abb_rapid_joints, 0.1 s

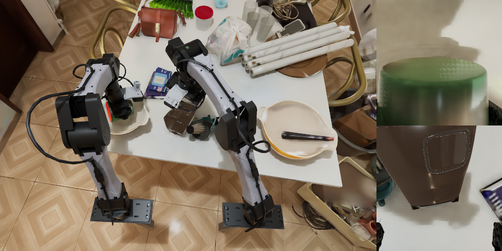R joints 33 136 141 -89 0 -116, 395 25 151, 8 5 -100, 52 85 8, 93. L joints 8 115 90 -66 0 69, 372 279 77, -1 -1 -100, -89 -46 1, 76. Camera -91 6 858, 46 0 -89, 4 -100 1
T_ROB_R: MoveAbsJ [32.7,135.5,140.6,-89.5,0.3,-115.9], vmax, fine, tool0;
T_ROB_R: g_MoveTo 93.2;
T_ROB_L: MoveAbsJ [7.5,114.7,90.5,-66.2,0.2,69.3], vmax, fine, tool0;
T_ROB_L: g_MoveTo 75.9;

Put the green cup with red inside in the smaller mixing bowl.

T_ROB_R: MoveAbsJ [32.8,135.6,140.5,-89.2,0.5,-115.7], vmax, fine, tool0;
T_ROB_R: g_MoveTo 93.9;
T_ROB_L: MoveAbsJ [7.5,114.9,90.1,-65.7,0.2,69.3], vmax, fine, tool0;
T_ROB_L: g_MoveTo 69.1;
